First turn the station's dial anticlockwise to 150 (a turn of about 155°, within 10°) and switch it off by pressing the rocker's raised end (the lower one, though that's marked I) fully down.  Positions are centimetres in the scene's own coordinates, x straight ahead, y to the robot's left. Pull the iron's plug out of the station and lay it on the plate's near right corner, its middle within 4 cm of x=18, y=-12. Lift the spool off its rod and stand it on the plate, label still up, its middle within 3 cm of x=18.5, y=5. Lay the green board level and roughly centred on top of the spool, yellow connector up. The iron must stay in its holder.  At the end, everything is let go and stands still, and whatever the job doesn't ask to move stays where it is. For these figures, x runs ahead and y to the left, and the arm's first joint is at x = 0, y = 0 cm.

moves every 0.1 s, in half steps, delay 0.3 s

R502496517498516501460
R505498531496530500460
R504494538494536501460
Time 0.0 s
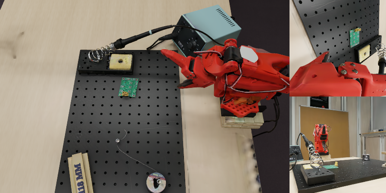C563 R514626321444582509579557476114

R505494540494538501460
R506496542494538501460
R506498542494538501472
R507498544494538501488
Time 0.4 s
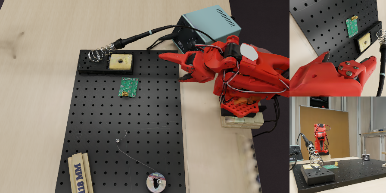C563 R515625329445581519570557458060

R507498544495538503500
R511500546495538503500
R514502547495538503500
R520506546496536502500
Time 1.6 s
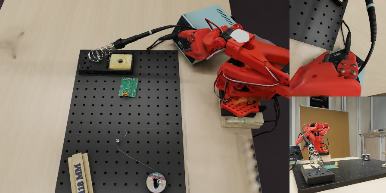C563 R522625351460578547527560424033

R514516501497508499500
R510514502497506499500
R506510499
R504508495
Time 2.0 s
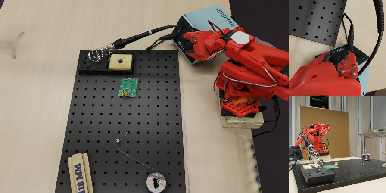C563 R525627352463579549522559423033

R503508494
R503510494
R502510495
R503508496
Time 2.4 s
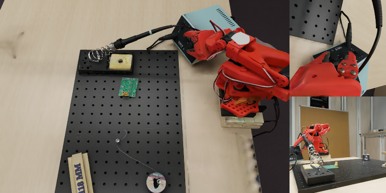C563 R525627353463578551521560423033

R503506496
R501504497
hold
hold
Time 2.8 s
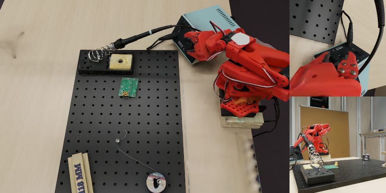C563 R526627352463578550521560422033

hold
R506512503500506500500
R515522508500512500500
R520520508497514499500
R518514509497512499500
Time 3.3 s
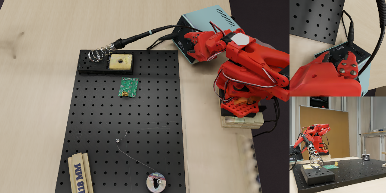C563 R526628353464578551520560422033

R513518486492500493500
R510526463485488488500
R508524469487490489500
R505518484492494493500
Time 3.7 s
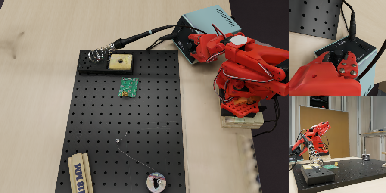C563 R529631354468579552515559420033

R500524487492494493500
R494530489492492493500
R495532491489492492500
R495532491487492489500
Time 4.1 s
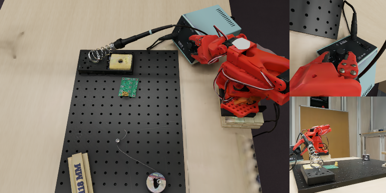C563 R529631353466578553515560421033

R495532491487492489500
R494530489488492490500
R500526487488492490500
R505522484488494490500
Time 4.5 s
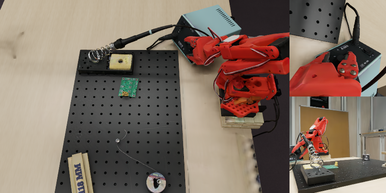C563 R526635355465578551517559421033

R499506503498500501500
R492490523510508511500
R493488522516510517500
R495490516521508523500
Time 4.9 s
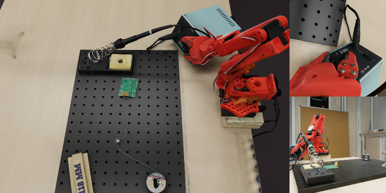C563 R524636356464578551518560422033

R498490513524508524500
R504496507521506518500
R505488513511506508500
R507486517497508499500
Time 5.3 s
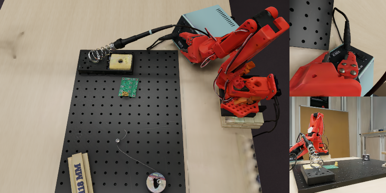C563 R522633360456563564505573431033

R504486516500508500500
R504490512504506503500
R505494509
R505494509
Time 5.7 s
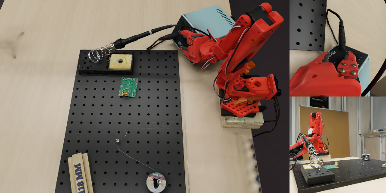C563 R523632360456562565503574432032

R505494509
R505494509
R505496509
R504496507
R504496507
R503496505
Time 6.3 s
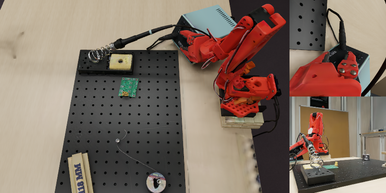C563 R523632360456562565503573432032

R503498505
R502498504
R503496505
R503496505
R502498504
R502498504
R503498505
R502498504
R502498504
R508498498493502495500
R511496492486500487500
R505492497494500494500
R504494495494498494500
R507496492489496488500
R503492496493496490500
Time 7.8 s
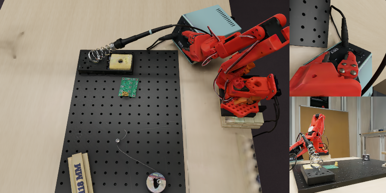C563 R524632359461569561505568427032

R502492495493494490500
R504494491489494488500
R503492496494496492500
R498494501
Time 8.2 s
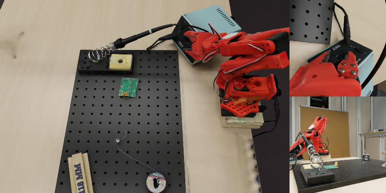C563 R526632357466576555510561421032

R496496502
R496496502
R496496502
R498496501
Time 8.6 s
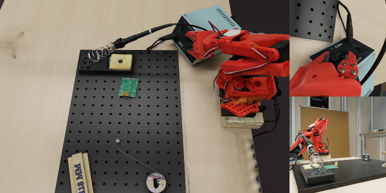C563 R527631357468579552513558419032

hold
R496496502
R498500501
hold
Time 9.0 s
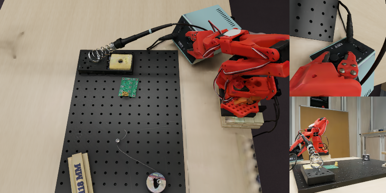C563 R527631357468580551513557419032

R499498498498498496500
R503498496495498496500
R502506490498496496500
R499514485
R501516481499494498500
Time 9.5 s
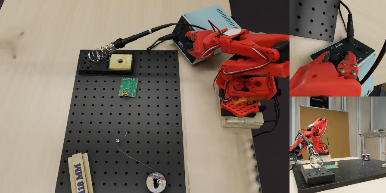C563 R527631356469581550515556418032

R501520477496494497500
R490512473495484496500
R480506466491476491500
R491482457489476488479
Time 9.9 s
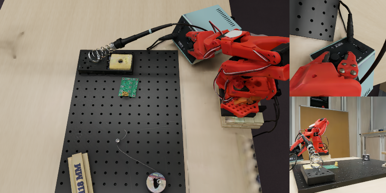C563 R527631356467578553514559421032

R506464452490478485479
R514440463493484486474
R517430473492488484485
R515420499491496482494
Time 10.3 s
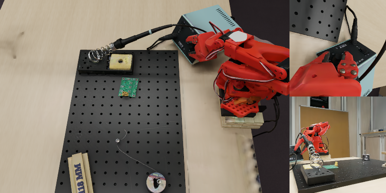C563 R528627350469584545524553419015

R517422520485504481500
R501454540483502482500
R483482554483498484500
R478498552481494485500
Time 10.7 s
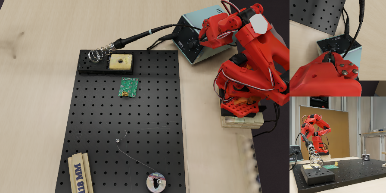C563 R532609351476588542530548417000

R469516548477486483500
R460536544471478479500
R472532519476484485500
R473538505480486488500
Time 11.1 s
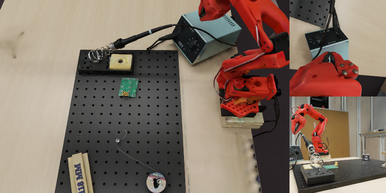C563 R529606363484593533534537414000

R468546503480484488500
R467552502477484487500
R470536495484484491500
R474532493487486493500
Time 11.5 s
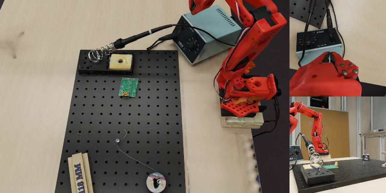C563 R526613369491597520541522412000

R477530490490488494500
R477528487490488494500
R477522487491488496500
R480522488493488495500
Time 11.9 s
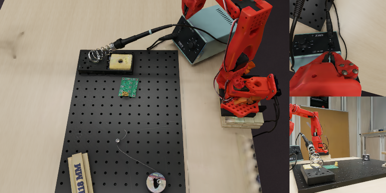C563 R523618371493599514545516412000

R480522488493488495500
R479522486493490495500
R479522486493490495500
R484516486494490497500
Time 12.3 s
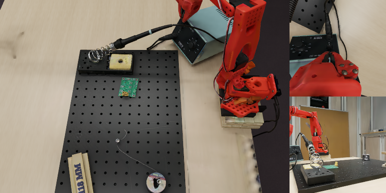C563 R521621372494599512547513412000

R485510485494490497500
R487508484494492497500
R486508482494492497500
R486508482494490497500
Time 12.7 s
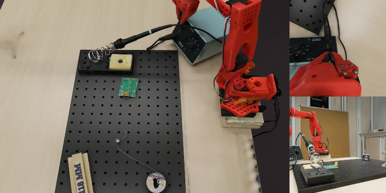C563 R520623373494599511547512413000

R488508481494492497500
R493506488496496497500
R495504491
R497502495
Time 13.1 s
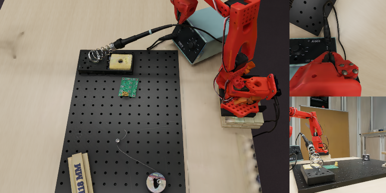C563 R519623372494599510550512414000

hold
hold
hold
hold
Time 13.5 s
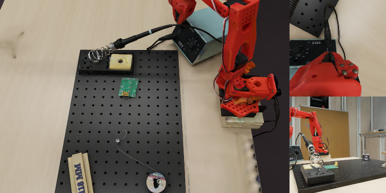C563 R518623371494599510551512415000

R504518500
R508534503500502500500
R512532505500506500500
R516524509500508500500
R516516509500510500500
R519514510500510500500
R521514509499510498500
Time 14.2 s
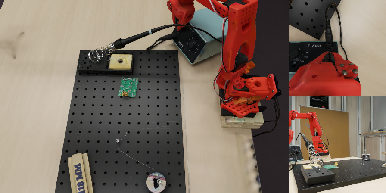C563 R518628371495599509551511415000

R520514508497510499500
R518514509497508499500
R520516508497508499500
R503496496499500498500
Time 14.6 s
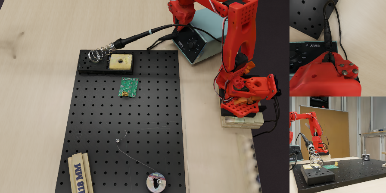C563 R519629372494599511550512414000

R485476485497492499500
R483482482493490495521
R484494486494490497521
R487502489494492497517
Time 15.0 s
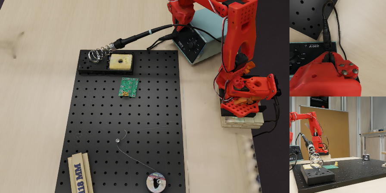C563 R520630370497600506550507414000

R493502495496496497500
R493500495496496497522
R492500493496494497521
R491504491495494496515
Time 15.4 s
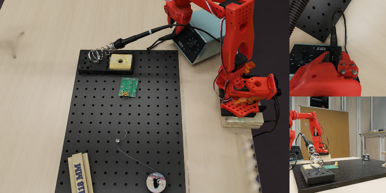C563 R517629368499600503555503417020

R491504491494494497500
R491502496496494497500
R495498498
R496498502
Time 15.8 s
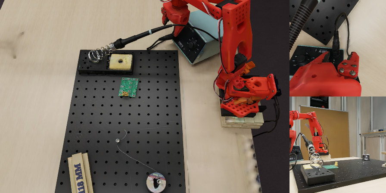C563 R516630365502600498558497419041

R497498504
hold
hold
hold
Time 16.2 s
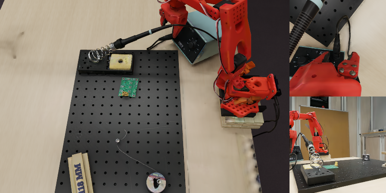C563 R515630365503600497559496419041

hold
hold
hold
R500510500497500499492
R499520498495500496492
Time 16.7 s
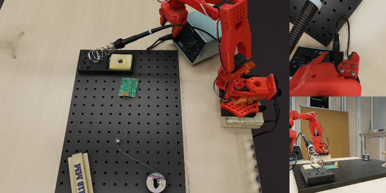C563 R515629365502600498559497419041

R497522499495500496492
R498520501495500496500
R497516504496500497494
R497514504499500498495
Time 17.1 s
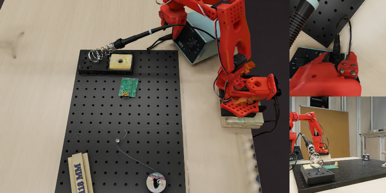C563 R515633365505600494559492420034

R499506503500500500469
R499502503500500500471
R499498503500500500483
R500500500500500500485
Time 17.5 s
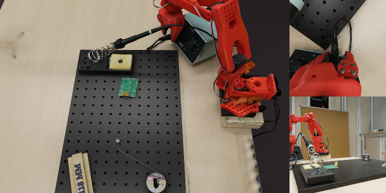C563 R515635365506599492559490420017

R500500500500500500485
R500500500501500502485
R494496497499500498490
R487494489495500496490
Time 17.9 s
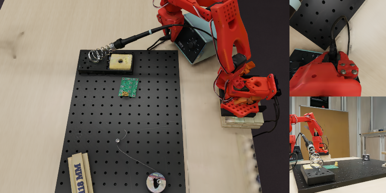C563 R514635365506600493559490420015

R487496493
R485496490
R481494485
R480494483
R478494480499494498490
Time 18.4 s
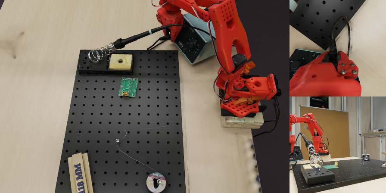C563 R514635365508599490558487420015

R474494477499492498490
R472492476502492499490
R473492478502490499490
R476492481500490500490
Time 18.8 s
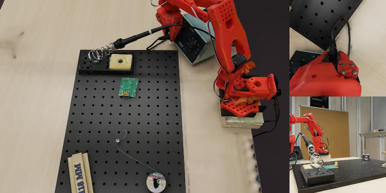C563 R514635365509599490555486418015

R481496485501492502490
hold
hold
hold
